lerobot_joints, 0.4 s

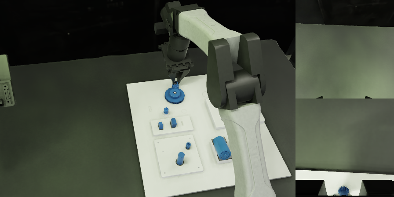R joints 5 138 120 -60 1 3, 477 -206 35, 22 0 -97, 3 -100 1, 13. L joints 1 74 70 -42 0 0, 332 253 215, 70 1 -72, 1 -100 0, 73. Camera -107 12 714, 61 -14 -78, -20 -98 2
{"right_j1.pos": 5.4, "right_j2.pos": 137.7, "right_j3.pos": 120.2, "right_j4.pos": -59.5, "right_j5.pos": 1.4, "right_j6.pos": 3.3, "right_grip.pos": 17, "left_j1.pos": 0.8, "left_j2.pos": 73.6, "left_j3.pos": 70.1, "left_j4.pos": -42.3, "left_j5.pos": -0.1, "left_j6.pos": -0.1, "left_grip.pos": 99}

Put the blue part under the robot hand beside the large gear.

{"right_j1.pos": 5.4, "right_j2.pos": 126.8, "right_j3.pos": 100.5, "right_j4.pos": -42.0, "right_j5.pos": 1.5, "right_j6.pos": 3.3, "right_grip.pos": 0, "left_j1.pos": 0.8, "left_j2.pos": 73.6, "left_j3.pos": 70.1, "left_j4.pos": -42.3, "left_j5.pos": -0.1, "left_j6.pos": -0.1, "left_grip.pos": 99}
